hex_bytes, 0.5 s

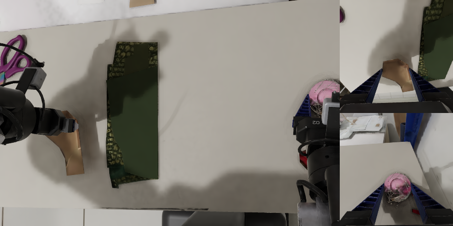R 108 827 65, 2 62 79, 100 0 -2, 72. L -472 778 13, 0 100 0, 100 0 -9, 79. Camera 839, -26 96 4, 97 26 0

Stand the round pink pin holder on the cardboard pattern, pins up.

80D8057FC7FC8077F891797AB1881A7FA7F1897A22
